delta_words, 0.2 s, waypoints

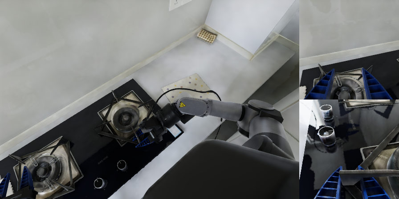R -58 721 188, -73 53 -43, -50 2 87, 27. L -420 551 43, -36 27 89, 92 -4 39, 46. Camera 741, 0 87 50, 100 0 0

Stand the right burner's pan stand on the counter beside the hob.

R up 25 near 4 tipaway 1 tipleft 1 close 27 L right 1 down 1 tipaway 0 close 1
